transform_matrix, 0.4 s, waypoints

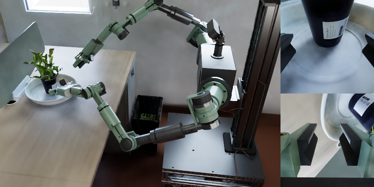R 739 -36 124, 65 15 -74, 41 76 50, 28. L 810 137 70, 71 -60 -36, -64 -76 1, 73. Camera 157 1492 1012, 11 -82 -56, -99 -14 0
right matrix: -0.641 0.406 0.651 0.739 0.631 0.762 0.146 -0.036 -0.437 0.505 -0.745 0.124; gripper: 0.028
left matrix: 0.279 -0.644 0.712 0.810 -0.228 -0.765 -0.602 0.137 0.933 0.006 -0.360 0.070; gripper: 0.073

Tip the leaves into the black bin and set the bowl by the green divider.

right matrix: -0.641 0.405 0.652 0.739 0.631 0.762 0.147 -0.036 -0.437 0.505 -0.744 0.124
left matrix: 0.282 -0.638 0.717 0.788 -0.237 -0.770 -0.592 0.159 0.930 -0.003 -0.368 0.088; gripper: 0.075
